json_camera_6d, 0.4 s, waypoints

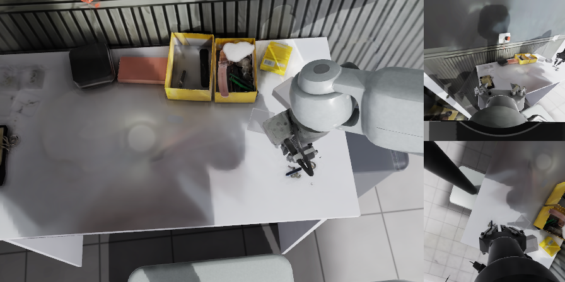R 159 32 925, 0 33 94, -49 -82 29, 14. L -459 128 718, 25 -51 82, 96 26 -13, 89. Camera 915, 0 -37 -93
{"right": {"position": [0.159, 0.032, 0.925], "rotation": [-0.874, 0.459, -0.161, -0.487, -0.823, 0.292], "gripper": 0.014}, "left": {"position": [-0.459, 0.128, 0.718], "rotation": [0.154, -0.820, -0.551, 0.956, 0.264, -0.125], "gripper": 0.089}}

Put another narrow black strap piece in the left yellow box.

{"right": {"position": [0.183, 0.054, 0.925], "rotation": [-0.911, 0.386, -0.146, -0.413, -0.849, 0.331], "gripper": 0.013}, "left": {"position": [-0.459, 0.128, 0.718], "rotation": [0.154, -0.820, -0.551, 0.956, 0.264, -0.125], "gripper": 0.089}}
